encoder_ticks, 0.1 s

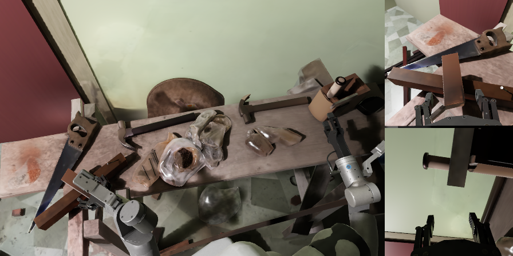R joints -42 6 57 -114 116 25 4, 264 -599 151, 92 -39 2, -5 -17 -98, 58. L joints -13 -11 21 -115 -39 57 80, 497 170 128, 76 36 -54, 42 -91 0, 71. Camera 120 43 989, 39 -26 -88, -55 -83 0
1572,2114,2693,756,3373,2331,2096,58,1897,1926,2288,738,1607,2696,2953,71

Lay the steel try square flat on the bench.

1575,2121,2714,782,3418,2340,2081,56,1897,1926,2288,738,1607,2696,2953,72
